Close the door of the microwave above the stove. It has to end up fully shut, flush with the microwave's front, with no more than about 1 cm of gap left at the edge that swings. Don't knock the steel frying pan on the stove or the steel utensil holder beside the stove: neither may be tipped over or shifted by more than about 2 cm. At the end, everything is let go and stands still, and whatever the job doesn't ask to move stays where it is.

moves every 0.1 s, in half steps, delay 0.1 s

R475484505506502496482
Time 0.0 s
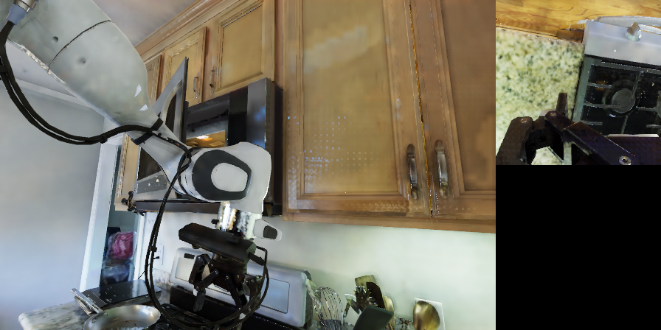C490 R486558377481598504413481545088e415449298

R452470512512504490482
R416446521520506483467
R386428526527508478477
R367412525531510473468
R360404520535512470477
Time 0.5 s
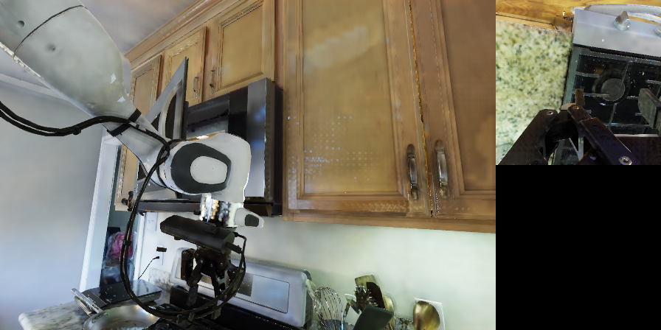C490 R477552382487598512413483545054e409449290

R360400517536512469467
R364400517536512469477
R371400521536512469468
R378400524536514469478
R386400528536514469485
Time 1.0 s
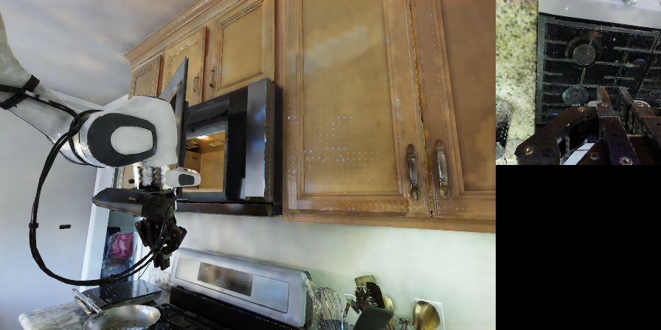C490 R452532390505594533413488547010e392454266

R393398531536514469494
R401394538535514470500
R408392541535514470500
R418386548535514470500
R426382555533514470500
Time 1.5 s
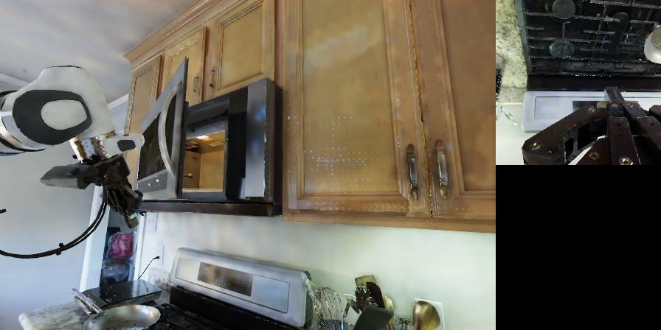C490 R431512400523582552414493551000e379464253

R446372564532514471500
R461364574532514471500
R492362583532516471500
R515362590530516470500
R551380590529514472500
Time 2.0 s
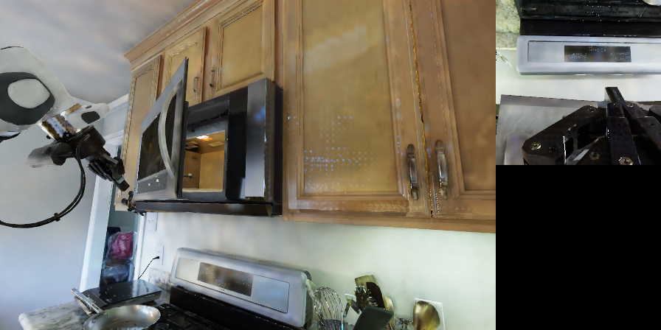C490 R420489411540564566416496555000e370468255

R576398589528512476500
R593426578524510479500
R598446564521510481500
R574466548515508487500
R571478546511506492500
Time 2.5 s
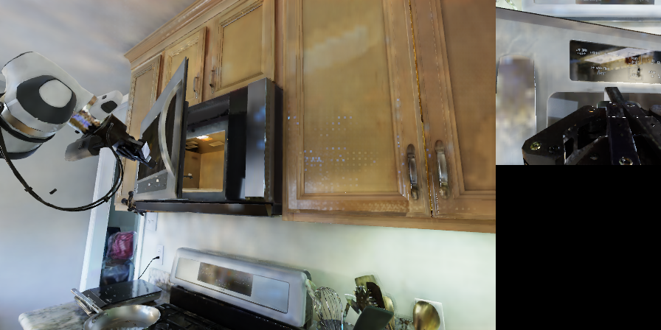C490 R433473423553545572420499560000e364464268

R569484550505502494500
R555488543
R564490552
R572490558
R564490554
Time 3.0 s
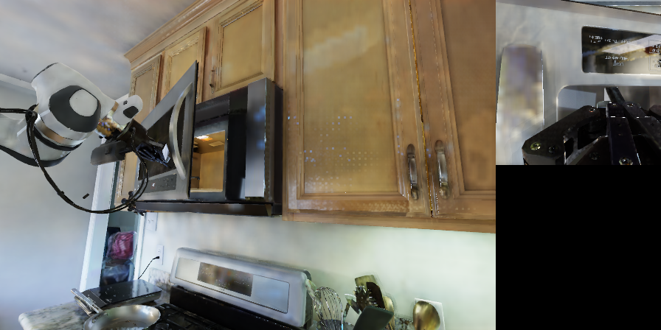C490 R444472429555541572421499561000e367460277

R570490562
R574490566
R565488562
R570488566
R572488571
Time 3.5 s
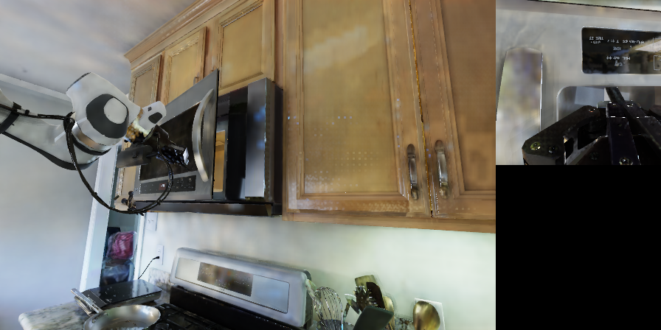C490 R456472438556542572421499562000e374455288

R557488560
R556488559
R550488556
R542488550
R539488548
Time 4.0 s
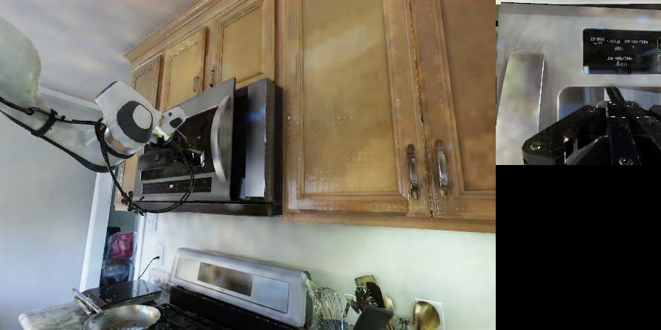C490 R466472446556542572421500561000e382452298

R532488543
R528486538
R527486536
R522486531
R522486531
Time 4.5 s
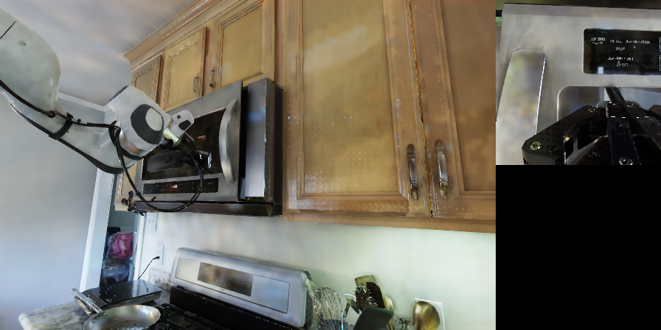C490 R470472450556542572421501561000e386451303

R521486530
R521486530
R522488529
R516488521
R512490517
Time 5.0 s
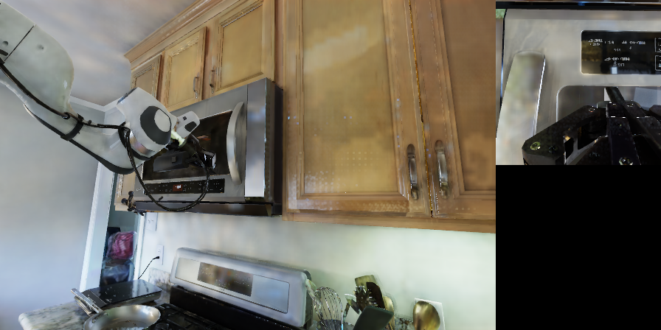C490 R473472454555542572421501561000e390451305

R507488513
R504488509
R505488507
R505490507
R504492504
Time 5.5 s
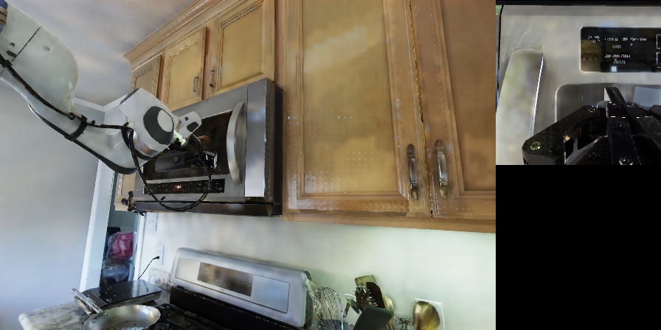C490 R474471455555542572420500561000e391451306

R504496504
hold
hold
hold
R487486482502500501514
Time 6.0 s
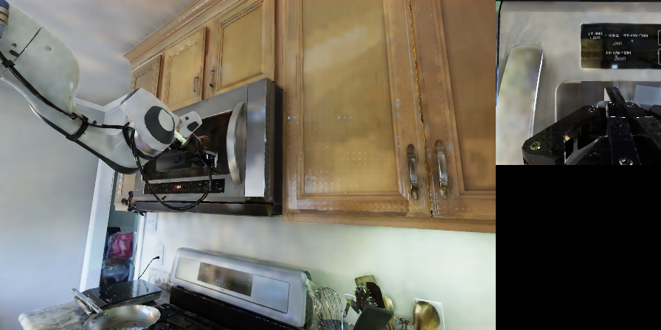C490 R474471455555541572421500561000e391451306

R470476461502500501508
R455466442502500501540
R449468428497500501540
R450478421496502500540
R459488426494504499540
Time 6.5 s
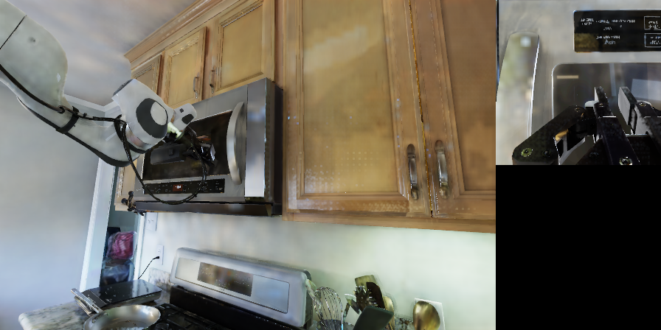C490 R469465452554539574420498560024e388451302

R467496432494504499540
R474502440493502501540
R479506447495502502540
R482506451495500502533
R484508456495500502524
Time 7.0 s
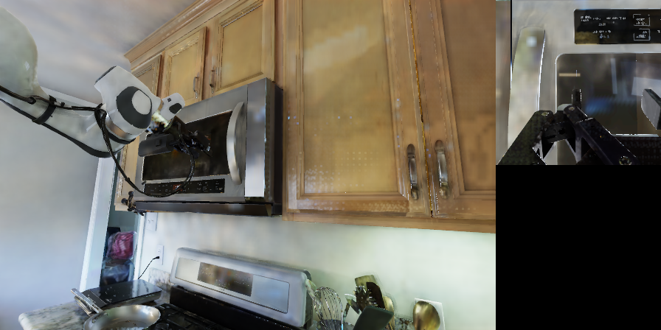C490 R464461445556538574421499561068e382452295

R483510458494500504515
R483510458494500504506
R483508458494500504500
R487510464495500502500
R489512468495500502500
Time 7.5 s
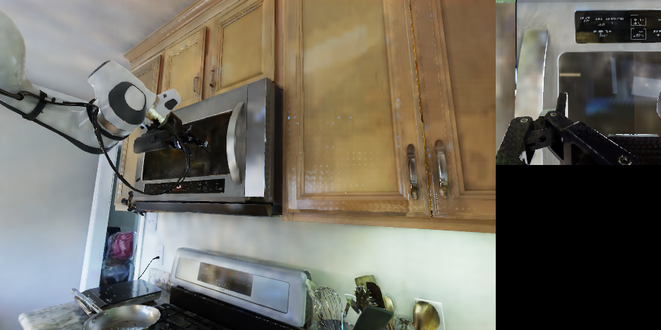C490 R462459442556539574421499561088e380452292

R494516472495500502500
R495516475494500504500
R495516475494500504500
R495516475494500504500
R495512479
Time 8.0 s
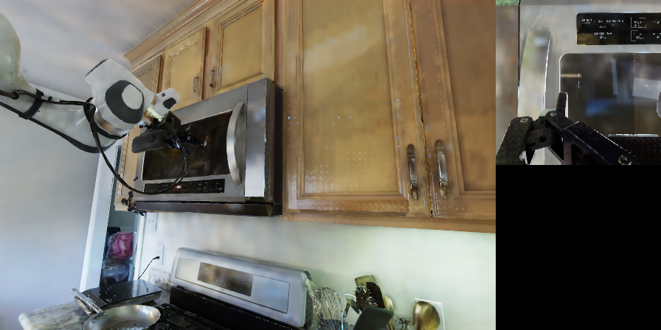C490 R462460441556540573421499561088e379453291

R495508484
R497504492
R499502497
hold
hold
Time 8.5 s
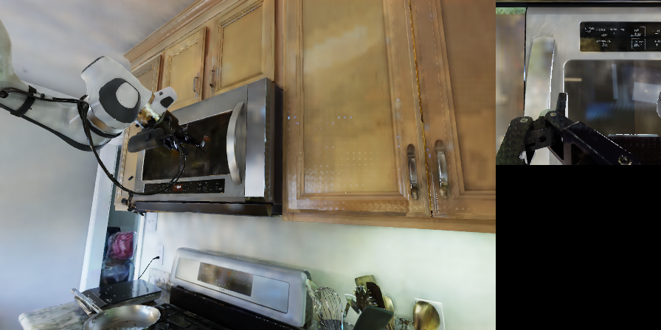C490 R461461438555541572421499561088e378453289

R503500504
R503498504
R503500504
R501500503
R500500504
R500500504
R500500504
R500498504
R500498504
R500498504
R500496504
R498496504
R498496504
R498496504
R499496502
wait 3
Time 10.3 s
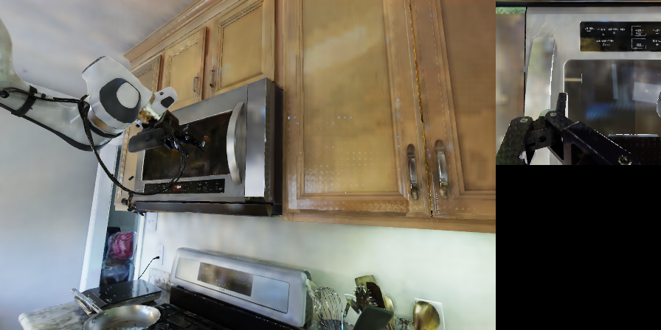C490 R461461438555541572421499561088e378453289

hold
hold
hold
hold
hold
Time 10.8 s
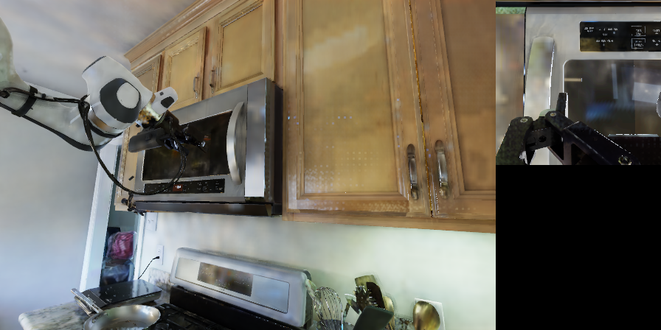C490 R461461438555541572421499561088e378453289

done
